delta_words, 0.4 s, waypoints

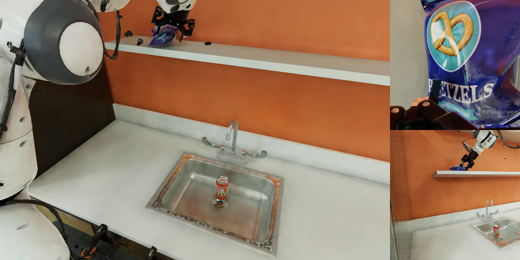R -100 190 912, -34 76 56, 93 34 12, 84. Camera 731, 0 56 83, 100 0 0

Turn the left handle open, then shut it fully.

R left 2 up 12 near 3 tipaway 1 open 3
